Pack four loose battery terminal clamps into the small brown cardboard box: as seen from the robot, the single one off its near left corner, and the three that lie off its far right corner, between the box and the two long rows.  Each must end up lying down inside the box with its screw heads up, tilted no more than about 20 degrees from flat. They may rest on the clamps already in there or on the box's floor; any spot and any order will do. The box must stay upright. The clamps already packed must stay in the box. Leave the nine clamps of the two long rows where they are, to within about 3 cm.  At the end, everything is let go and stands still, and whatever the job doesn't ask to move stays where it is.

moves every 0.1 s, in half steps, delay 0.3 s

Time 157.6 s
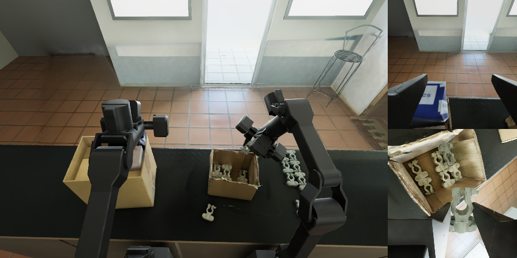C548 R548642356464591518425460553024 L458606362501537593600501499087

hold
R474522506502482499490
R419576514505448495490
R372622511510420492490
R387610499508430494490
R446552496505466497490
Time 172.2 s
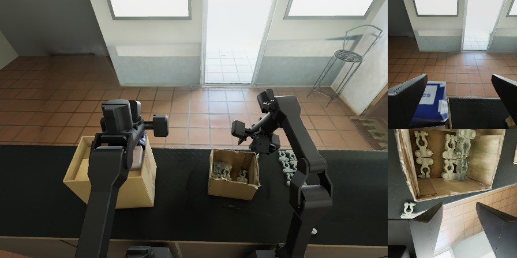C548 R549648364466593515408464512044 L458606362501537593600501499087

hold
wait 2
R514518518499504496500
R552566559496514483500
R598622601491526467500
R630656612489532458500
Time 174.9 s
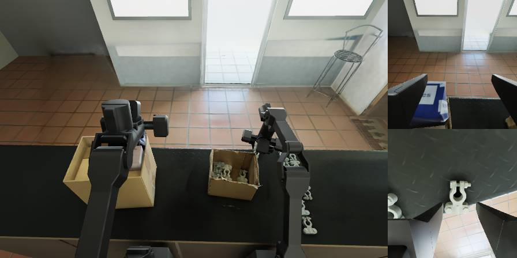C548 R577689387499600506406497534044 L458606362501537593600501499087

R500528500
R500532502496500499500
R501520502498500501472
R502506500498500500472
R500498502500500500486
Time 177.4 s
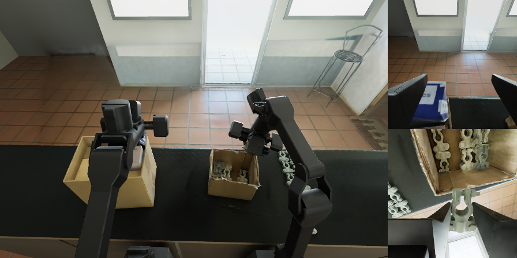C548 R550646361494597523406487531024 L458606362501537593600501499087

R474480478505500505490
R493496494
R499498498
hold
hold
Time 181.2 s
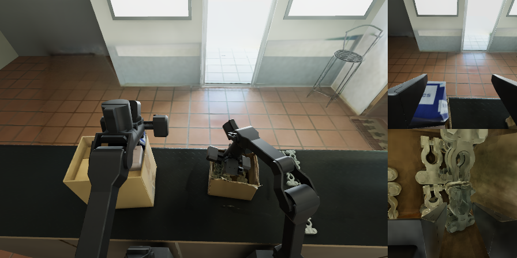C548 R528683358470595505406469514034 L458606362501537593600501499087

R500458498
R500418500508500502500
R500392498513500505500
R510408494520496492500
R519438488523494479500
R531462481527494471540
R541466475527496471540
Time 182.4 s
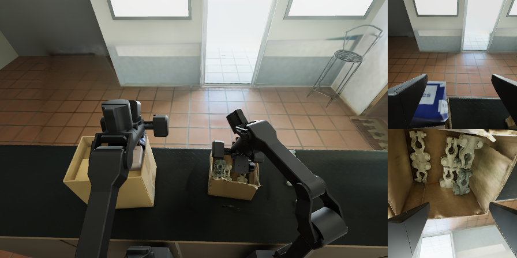C548 R535658354487595528401485504083 L458606362501537593600501499087

hold
hold
hold
hold
hold
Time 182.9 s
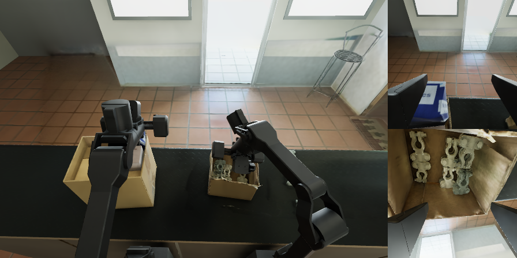C548 R535658354487595529401485504085 L458606362501537593600501499087

hold
hold
hold
hold
hold
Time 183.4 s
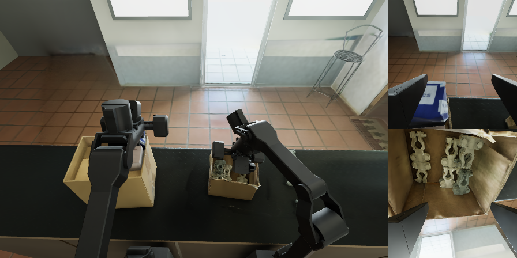C548 R535658354487595529401485504085 L458606362501537593600501499087

hold
hold
hold
hold
hold
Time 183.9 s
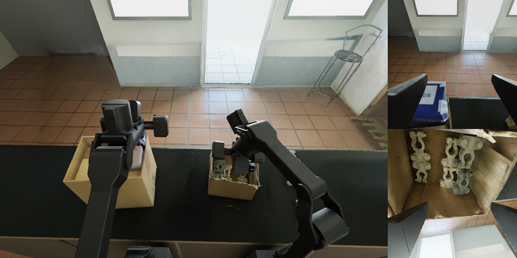C548 R535658354487595529401485504085 L458606362501537593600501499087

done
